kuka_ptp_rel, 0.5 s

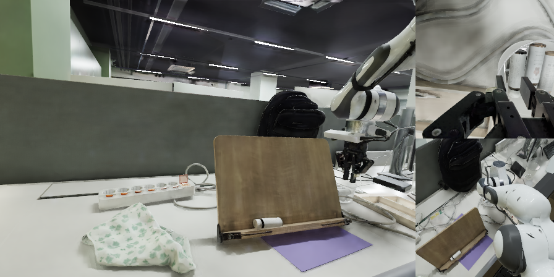R joints -57 51 17 -80 -13 129 59, 530 -498 100, 2 3 -100, 99 -11 1, 26. Camera 44 310 308, 91 -39 -12, -39 -92 7

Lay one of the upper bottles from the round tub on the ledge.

PTP_REL {A1 0.86, A2 2.04, A3 -0.17, A4 3.42, A5 0.09, A6 -0.98, A7 0.06}
GRIP(26.2)
